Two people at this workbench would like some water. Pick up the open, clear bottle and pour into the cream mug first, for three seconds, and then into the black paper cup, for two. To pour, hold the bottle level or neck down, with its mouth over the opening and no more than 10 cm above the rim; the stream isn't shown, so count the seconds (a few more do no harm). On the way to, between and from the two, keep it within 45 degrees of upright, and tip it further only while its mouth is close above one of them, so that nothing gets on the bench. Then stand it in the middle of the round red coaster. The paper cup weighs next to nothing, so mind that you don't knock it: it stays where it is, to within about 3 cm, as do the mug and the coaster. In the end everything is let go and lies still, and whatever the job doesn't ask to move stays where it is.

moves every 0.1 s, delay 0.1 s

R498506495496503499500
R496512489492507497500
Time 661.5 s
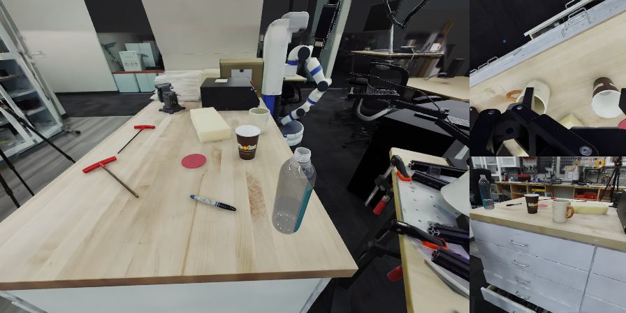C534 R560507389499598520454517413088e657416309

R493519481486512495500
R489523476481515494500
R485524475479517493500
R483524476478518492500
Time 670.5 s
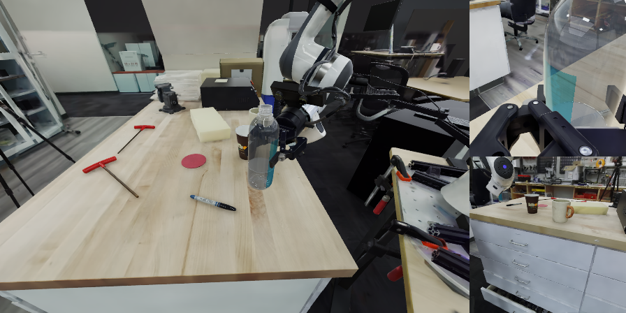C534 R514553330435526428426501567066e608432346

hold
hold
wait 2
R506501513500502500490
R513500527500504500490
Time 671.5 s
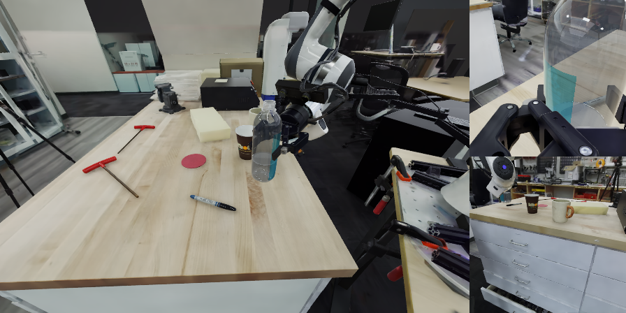C534 R518553341431525432431502572066e610432349

R519495532499505499490
R518495533498505498490
R518495534497506497490
R520496539497506496490
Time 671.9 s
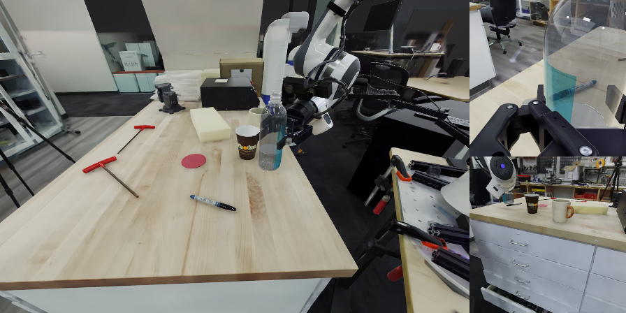C534 R523553352427524437436504576066e613431352

R517496533497505497490
R516497535496506497490
R515498538496506496490
R516499542495506495490
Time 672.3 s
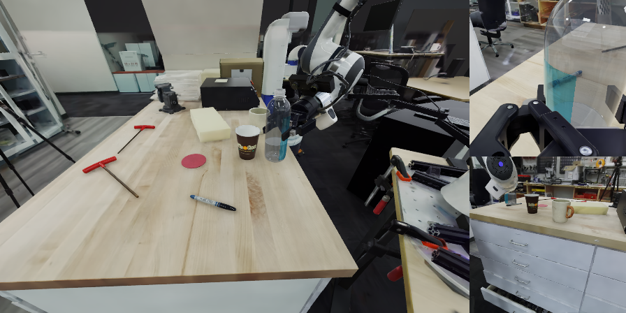C534 R529552362423524441442509581066e616431354

R512500536496505496490
R510502539495505495490
R509505541494506494490
R509508546492506494490
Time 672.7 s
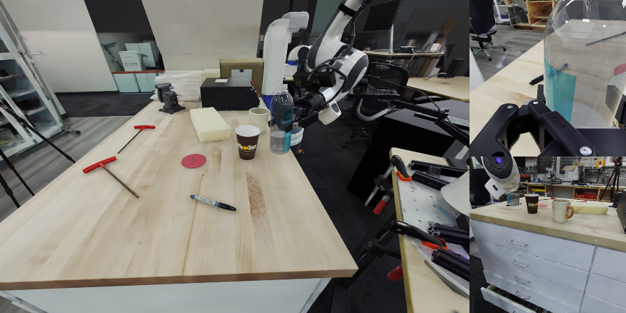C534 R534552373420525446448516584066e619432357

R507509539493505495490
R506513542492505494490
R505516544491506493490
R505517549490506491490
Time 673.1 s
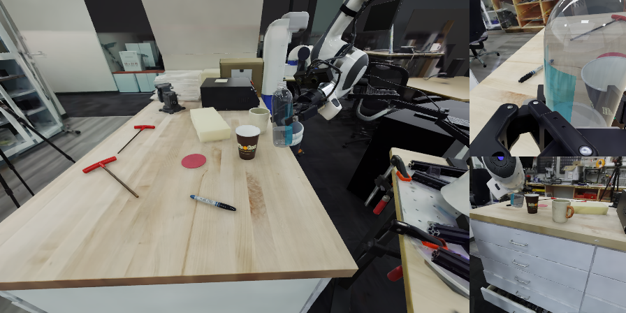C534 R537552384417526450456525586066e620433360

R503515540492504493490
R503517542491505492490
R502518544489506490490
R501519543489506490490
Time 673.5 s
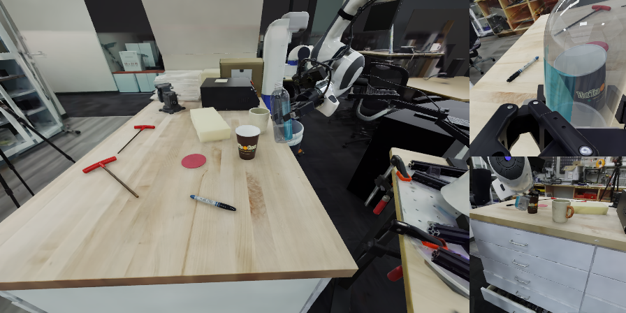C534 R539555396416528454465536586066e620436364

R499521546487507487490
R497523546484508484490
R496522538483507483490
R496520529482506482490
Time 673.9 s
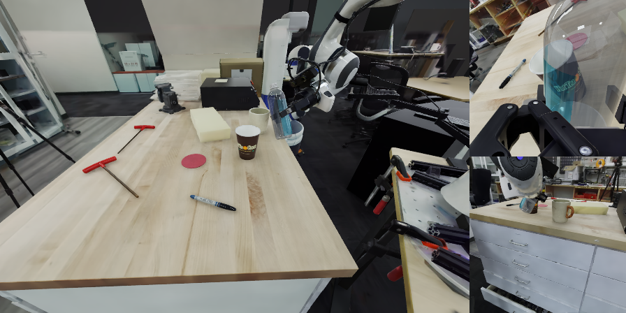C534 R539557407415531456477553582066e619440368

R498516516481503482490
R499512507479501482490
R500507502478499482490
R501503499477499483490
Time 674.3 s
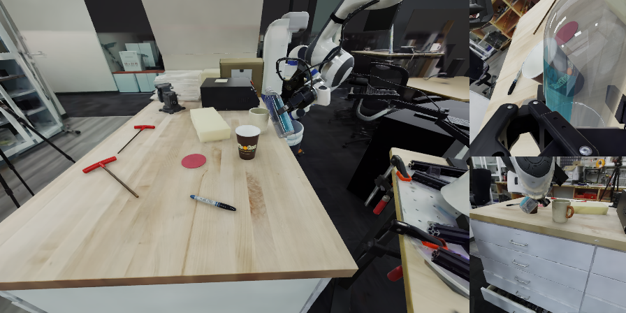C534 R540558409419534452490573568066e618442369

R501498498477498484490
R501496498477498485490
R501494499476498485490
R500493500476498485490
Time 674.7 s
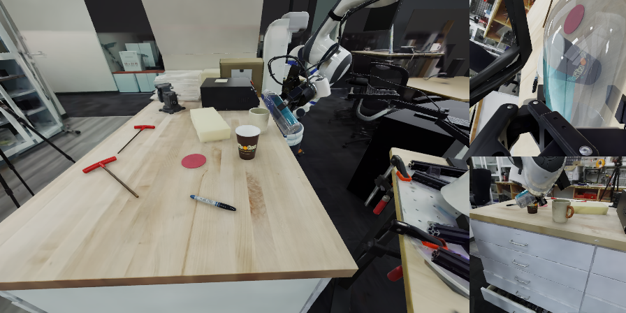C534 R541555406424532443502588548066e618442370

R499491501476498485490
R499490503476498485490
R498489505476498485490
R498488507477498485490
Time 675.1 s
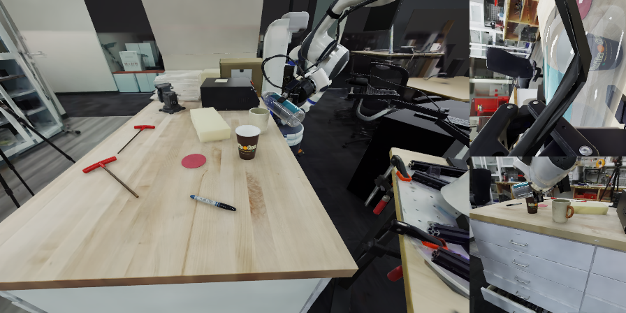C534 R542549405429527435515596524066e618444371

R497488509477498485490
R496488511477498485490
R496494510484498490490
R496502509491498494490
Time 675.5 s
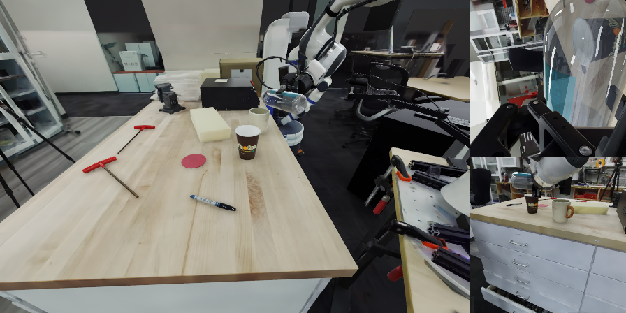C534 R541542406432521430528596501066e618445373

R497507507496498497490
R497508505498498498490
R497508505
R497507505
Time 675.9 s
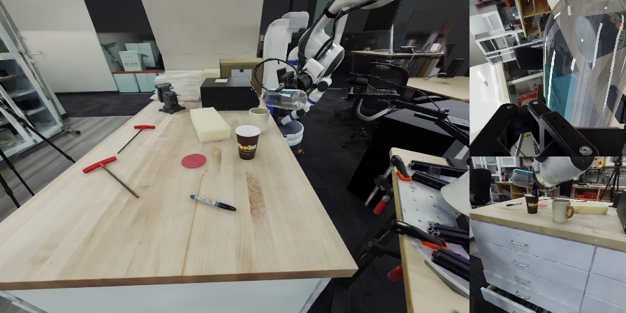C534 R541543406432519429530595497066e617447374

R497506505
R498505503
R499504502
R499502500
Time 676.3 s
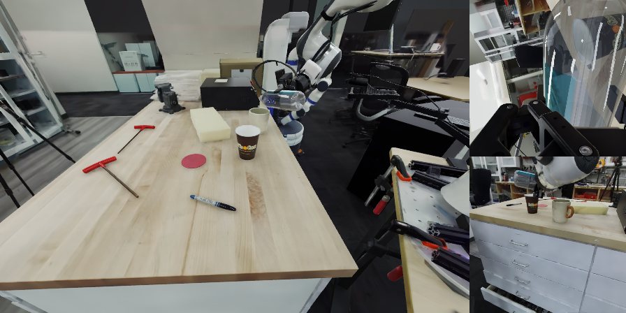C534 R541544408433519428530595498066e617449376

hold
R499499498
R499499498
hold
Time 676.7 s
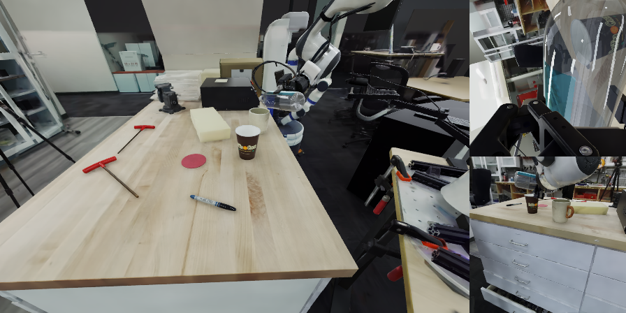C534 R540545408434520428531595498066e616450376

hold
hold
hold
hold
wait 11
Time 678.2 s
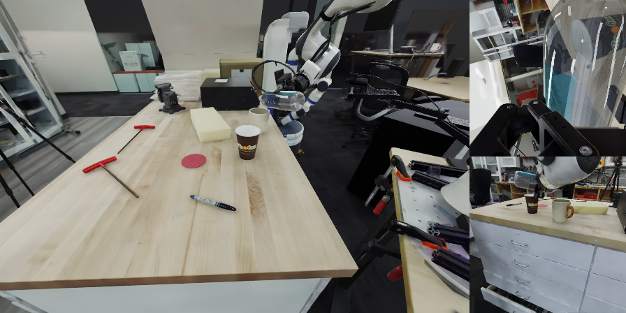C534 R540544408434520428531595498066e616449376

hold
hold
hold
hold
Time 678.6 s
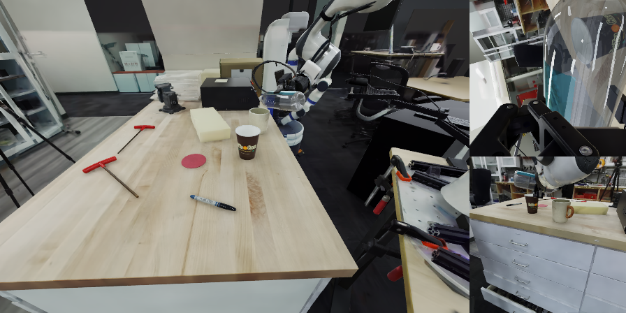C534 R541544407434520428531595498066e616449375

hold
R500505500505500503490
R501510499510500506490
R501516498517500510490
R501521497522500512490
R500522496525500513490
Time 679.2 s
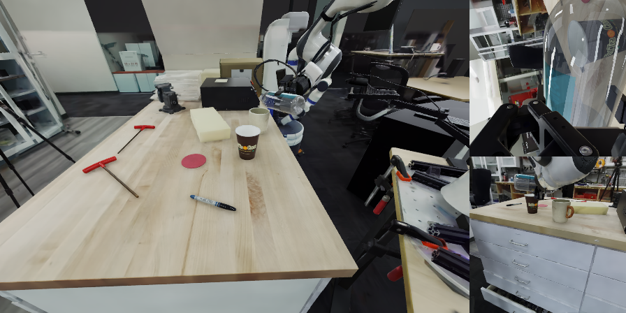C534 R541547407432523430524597509066e616448375

R499522497526500514490
R497520499526500515490
R495519501526501516490
R494519503526501516490
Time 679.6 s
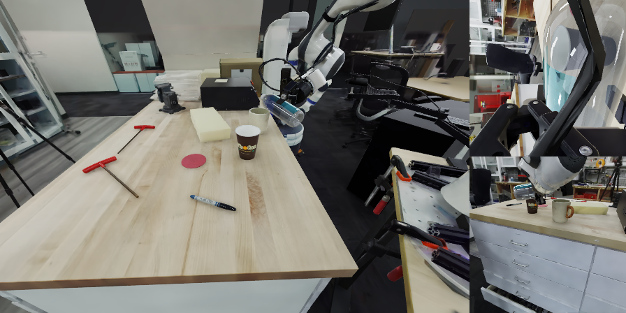C534 R542554407429531436511594533066e616446373

R494518505526501515490
R494516506526501515490
R493514507526500515490
R493511508526500515490
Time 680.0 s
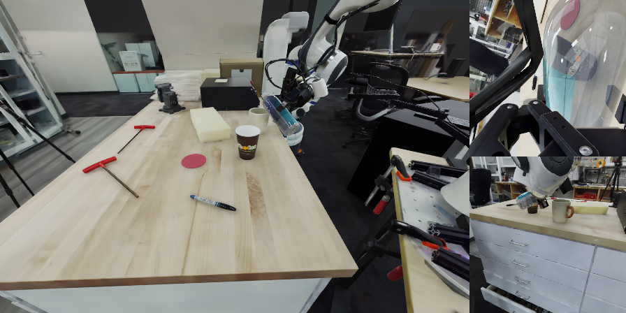C534 R541559409424535445498583555066e617445372

R492510508526500515490
R493507508525500514490
R493505507524500514490
R496500496521497513490
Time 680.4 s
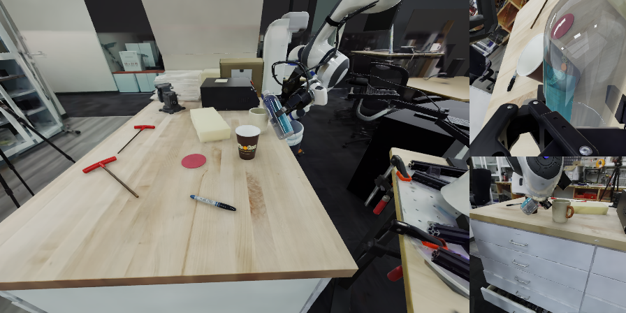C534 R539562411420536453487567573066e617444371

R499496485519495512490
R500494471515493509490
R500493462513493508490
R499493455511493506490
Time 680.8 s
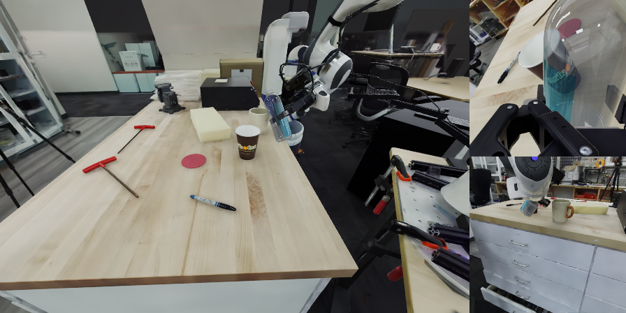C534 R539561404419535452476554581066e617441368

R499494465509495504490
R497496464506496503490
R496497463505496502490
R494498458504495502490
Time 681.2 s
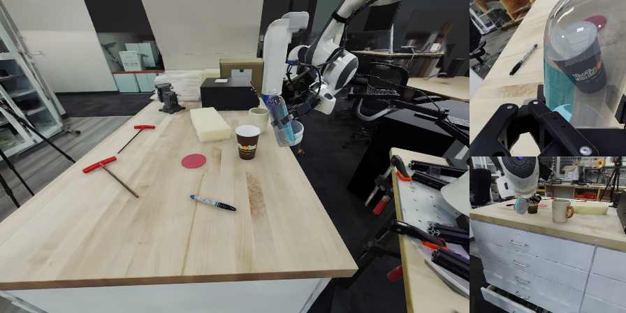C534 R539560392421534449469549581066e618437364

R495499466504496501490
R492499465502496500490
R489500464501495499490
R487501460500495499490
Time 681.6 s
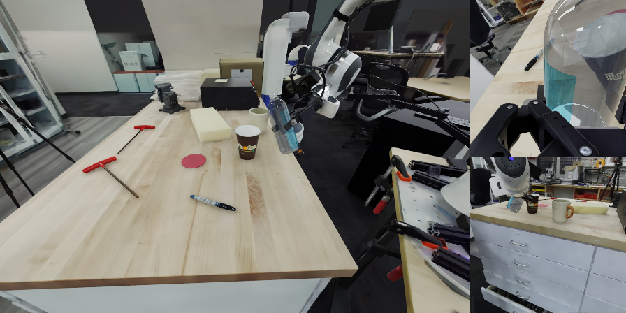C534 R538560380424534444464549579066e617435361

R488501469500496499490
R483503470498495496490
R477504470495494493490
R479503478495495493490
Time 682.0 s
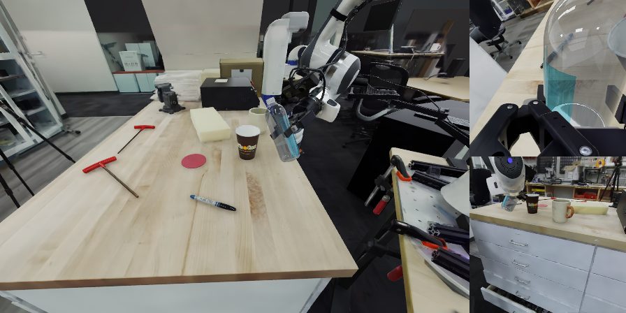C534 R534560369429535439461553575066e615434358

R483503484492495490490
R488502492490495487490
R494501498487496483490
R498499500484497481490
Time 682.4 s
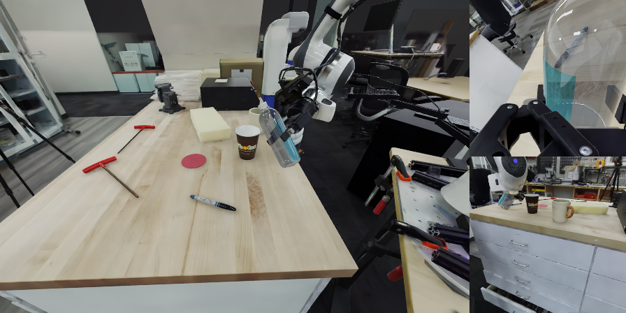C534 R531560362435536433465564569066e613434356

R500496500482497480490
R501493498480497480490
R502491499480498480490
R502490500480498480490
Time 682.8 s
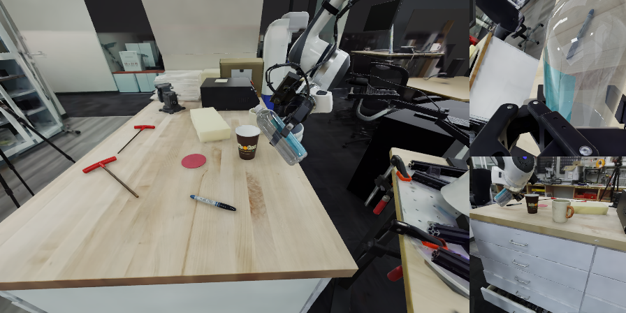C534 R533557361444536426481582554066e613434356

R502488500479498480490
R501486501479498479490
R500485502479497479490
R499485503480497479490
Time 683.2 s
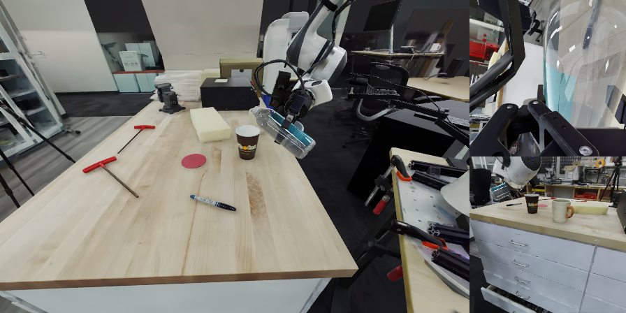C534 R534552359449532420498592539066e613434357

R498484505480497479490
R497484506480497479490
R495484508479497479490
R494484509479497479490
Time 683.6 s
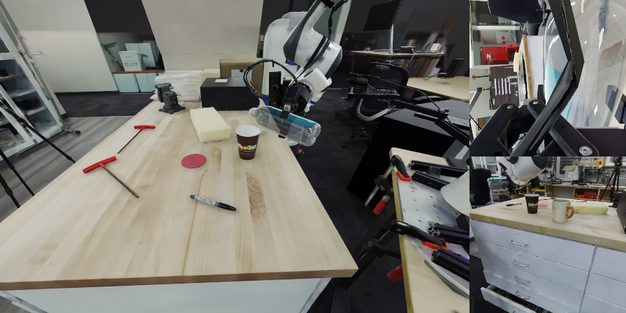C534 R534546359455526415517596520066e612435358

R495491509485496485490
R497498509491496491490
R498502507495496496490
R499503506497497498490
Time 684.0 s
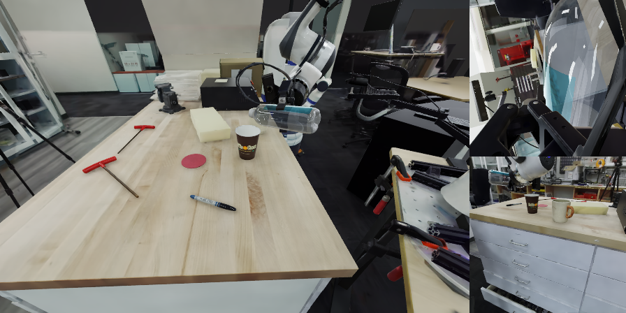C534 R533543359458522412529595510066e611437359

R499503506497497499490
R499503506498497499490
R499503506498497500490
R498502505
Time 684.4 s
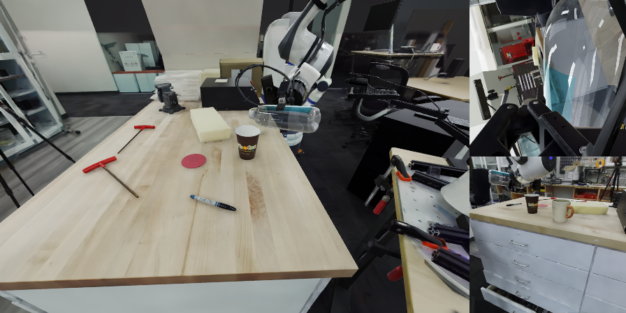C534 R533543360459520411530595508066e610439361

R498501503
R498500502
hold
hold
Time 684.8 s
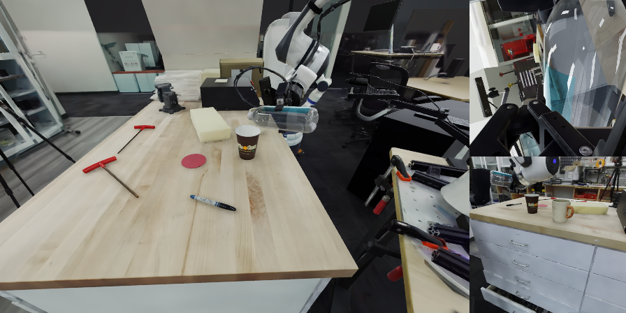C534 R533544361461519410529595508066e609440362

R501498499
R501499498
R501499498
R501499498
R501499498
R501499499
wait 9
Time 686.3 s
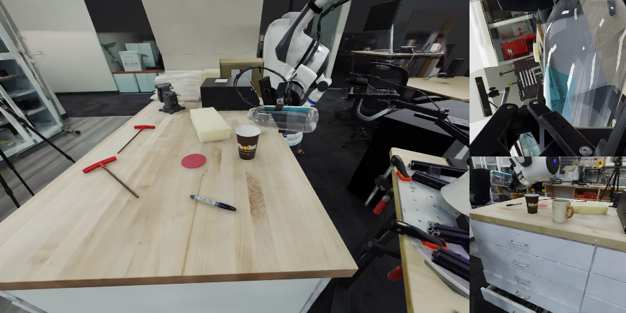C534 R533543361461519410529595508066e609440362

hold
hold
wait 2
R500506499505500504490
R501511498509500509490
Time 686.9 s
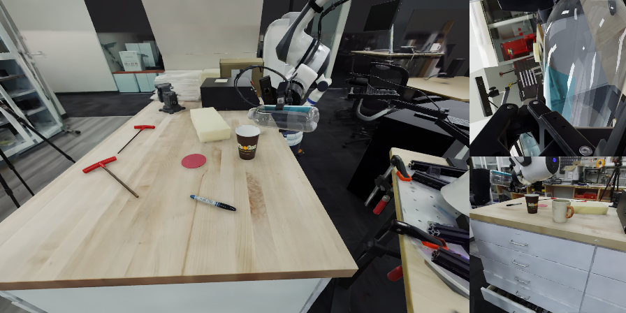C534 R533543361461519410529595508066e610440361

R502517498514500515490
R502521497517500519490
R501522497519501521490
R498522497519501522490
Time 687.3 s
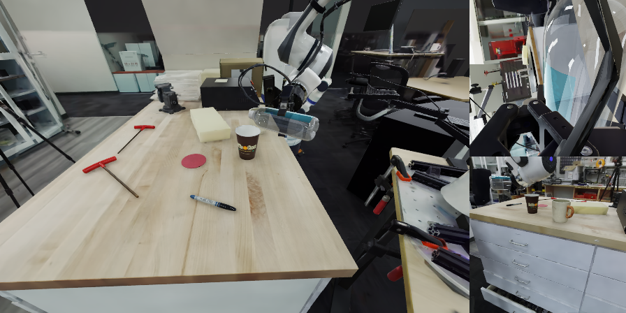C534 R535549361458526413515596522066e610439360

R495520499519502523490
R492519500519502523490
R491518502520502524490
R490517503520501524490
